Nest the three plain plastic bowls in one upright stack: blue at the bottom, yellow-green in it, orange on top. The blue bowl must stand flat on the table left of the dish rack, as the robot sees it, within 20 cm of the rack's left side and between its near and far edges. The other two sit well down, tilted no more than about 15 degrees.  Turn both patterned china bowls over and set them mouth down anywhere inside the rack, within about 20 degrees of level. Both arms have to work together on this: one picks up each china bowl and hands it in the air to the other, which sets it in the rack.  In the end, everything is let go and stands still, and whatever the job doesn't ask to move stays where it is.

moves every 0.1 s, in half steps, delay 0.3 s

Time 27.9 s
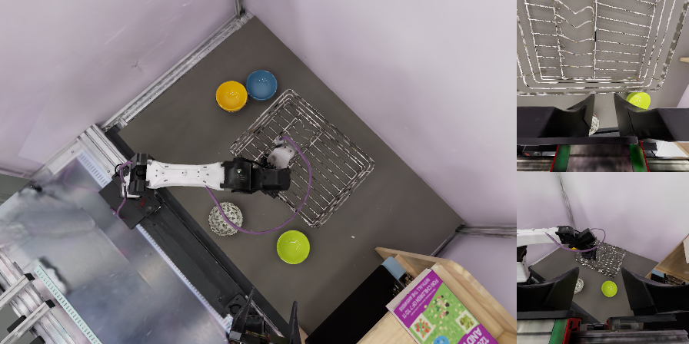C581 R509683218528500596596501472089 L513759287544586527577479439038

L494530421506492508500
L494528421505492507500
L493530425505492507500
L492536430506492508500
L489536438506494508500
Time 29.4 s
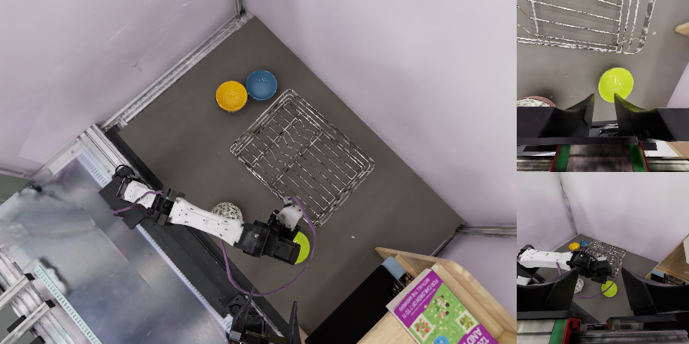C581 R509683218528500596596501472089 L520770247544586525578477441038

L483516495509498508500
L480514501509498508500
L478512507509498508500
L478510509509498508500
L479510511509498508500
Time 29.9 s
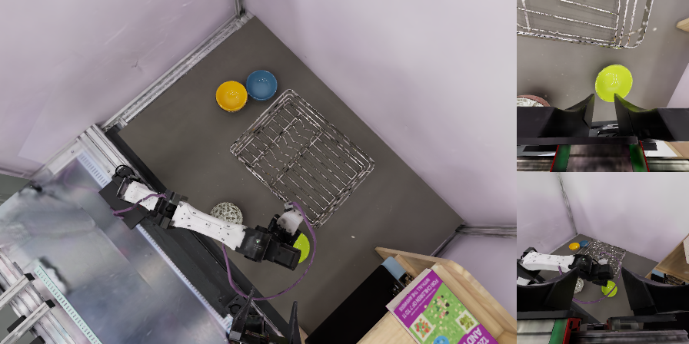C581 R509683218528500596596501472089 L521772243544586525578477442038

L479510511509500508500
L481510509509500508500
L483508506507500507500
L487508505504500504500
L493506502
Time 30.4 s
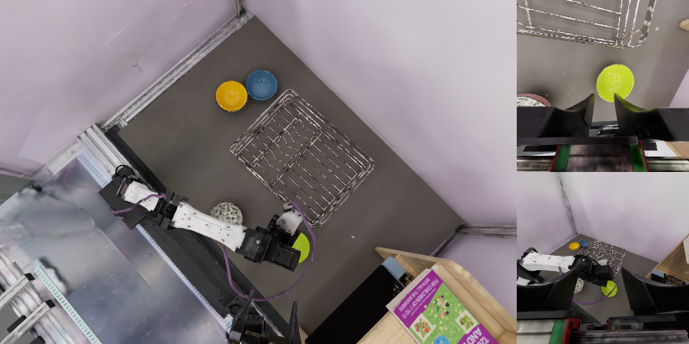C581 R509683218528500596596501472089 L520772243543586527579478442038

L497504503
L503494500
L504492498
L504492498
L504492498
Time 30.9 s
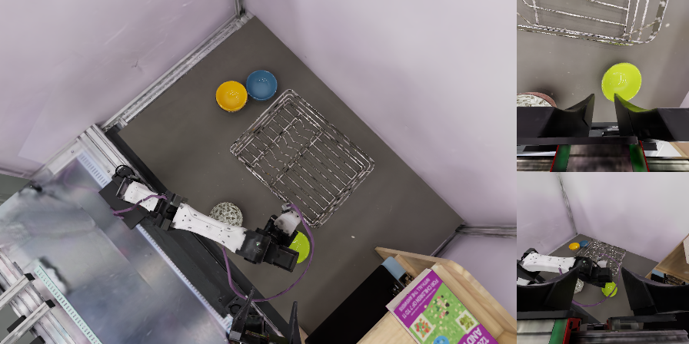C581 R509683218528500596596501472089 L517775244540587530579484441038

L504490498
L504490498
L504490498
L504490498
L503490500
L503490500
L503490500
L500490500
L500490500
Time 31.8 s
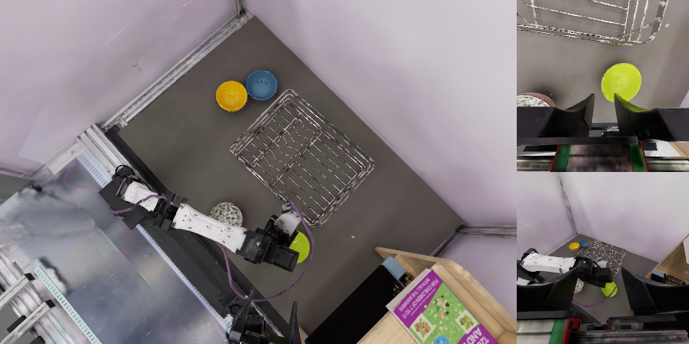C581 R509683218528500596596501472089 L518775244540587529579483441038

L500490500
L500494500
hold
hold
hold
hold
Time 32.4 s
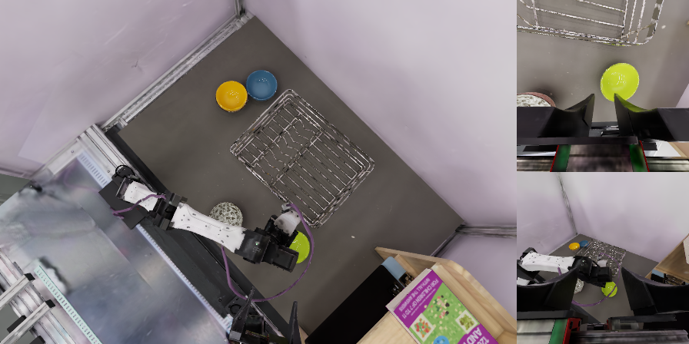C581 R509683218528500596596501472089 L518773244541586529579482441038

L501524501
L504544501
L503544503
L508542500
L513532498
L511530497
L508528500
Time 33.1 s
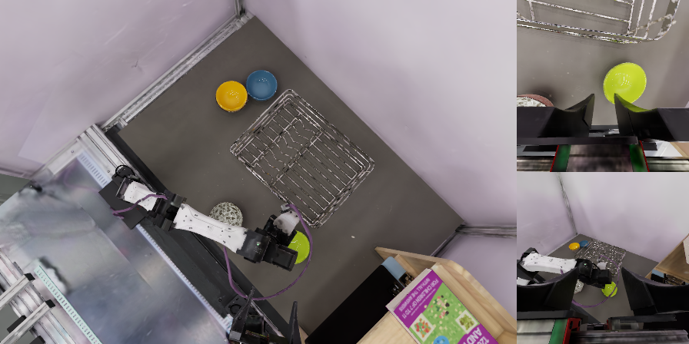C581 R509683218528500596596501472089 L517779244540587530579484441038

L508520500
L508516500
L506516500
L504520501
L503522503
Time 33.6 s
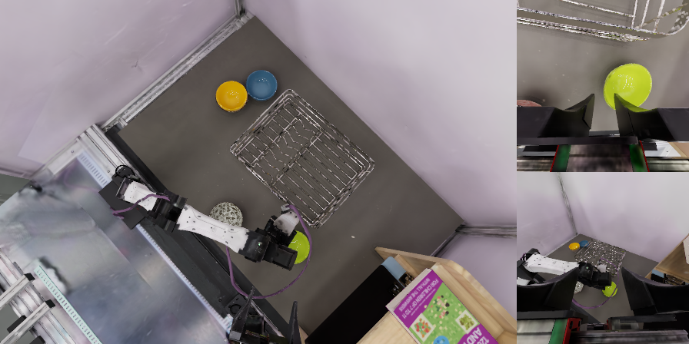C581 R509683218528500596596501472089 L518784244541587529579483441038

L503516503
L504510501
L503508503
L502506504
L500506503
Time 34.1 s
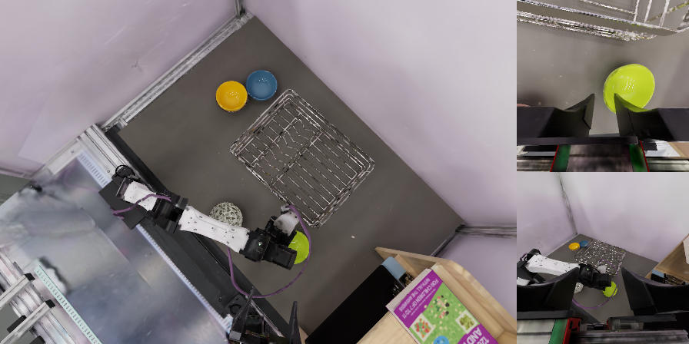C581 R509683218528500596596501472089 L518787244541586529579482441038

L499506504
L499506504
L499506504
L500504503
hold
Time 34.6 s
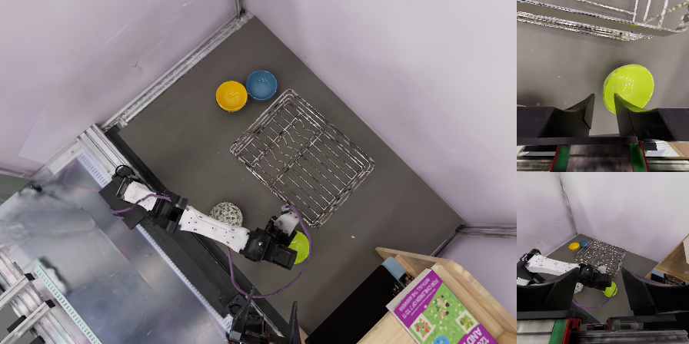C581 R509683218528500596596501472089 L519787243542586529579481442038

hold
hold
hold
hold
hold
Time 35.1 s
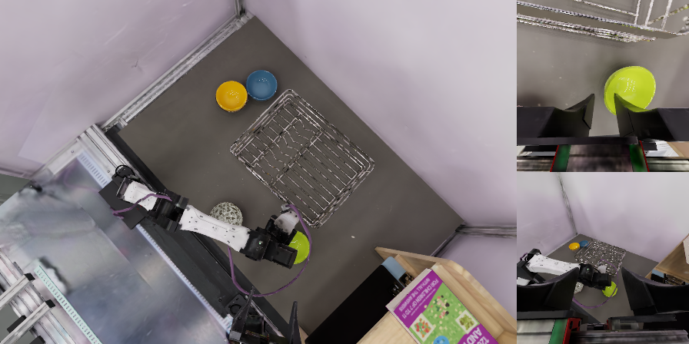C581 R509683218528500596596501472089 L519788244541586529579482442038

L500500497499500501461
L500502497499500501461
L500502497499500501475
hold
L499502499500500500496
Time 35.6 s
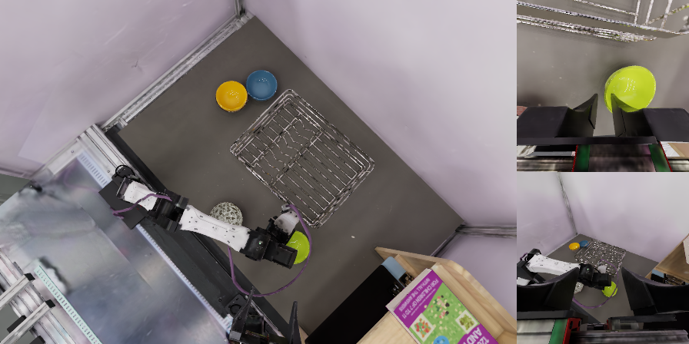C581 R509683218528500596596501472089 L519788244541586529579482441015

L500502500500500500495
L500474500
L500446500
L475414521503500497495
L448402542504500493495
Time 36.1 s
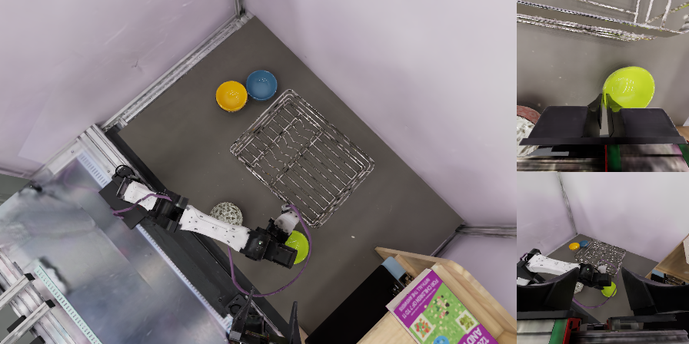C581 R509683218528500596596501472089 L518788244541587528579482441005

L418404574508500494495
L416386594509498487495
L444386596506498479495
L462408591506498479495
L474436585508498483495
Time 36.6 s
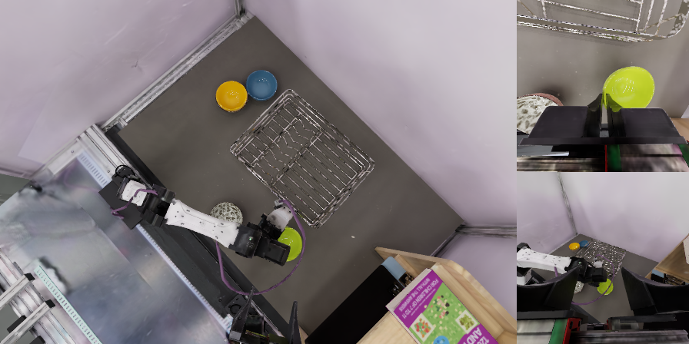C581 R509683218528500596596501472089 L510776249541587529578483440005

L485468560508500488495
L485474560508500491495
L484468564507500490495
L479458579507500487495
L485456563504500487495
